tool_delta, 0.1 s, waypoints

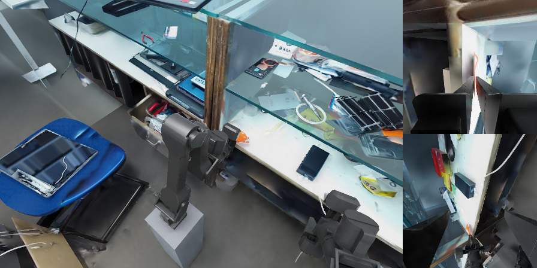R 331 605 210, 25 55 79, -29 83 -48, 84. L 131 700 515, 55 38 75, 23 -93 30, 2. Camera 1126, 0 79 62, 100 0 0

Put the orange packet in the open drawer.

R500501500501499501502 L500499500501500500498
